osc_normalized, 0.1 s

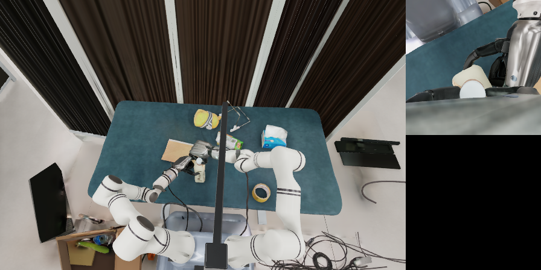R 407 68 222, -27 15 -95, 47 88 1, 27, tips -17 92 125, -29 116 144, -30 75 86, -44 81 72, -61 76 63. L 405 69 135, -7 -94 -34, 100 -8 1, 53, tips 8 87 133, 24 130 153, 27 75 91, 37 80 75, 56 79 69. Camera -118 17 1271, 55 3 -84, 6 -100 0

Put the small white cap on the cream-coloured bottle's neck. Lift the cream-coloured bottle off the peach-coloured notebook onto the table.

[0.000, 0.000, -0.002, -0.004, 0.003, -0.131, 0.68, 0.000, 0.000, 0.000, 0.000, 0.000, 0.000, 0.000, 0.000, 0.000, 0.000, 0.000, 0.000, 0.000, 0.000, 0.000, 0.002, 0.001, 0.000, 0.000, 0.000, 0.000, 0.87, 0.000, 0.000, 0.000, 0.000, 0.000, 0.000, 0.000, 0.000, 0.000, 0.000, 0.000, 0.000, 0.000, 0.000, 0.000]
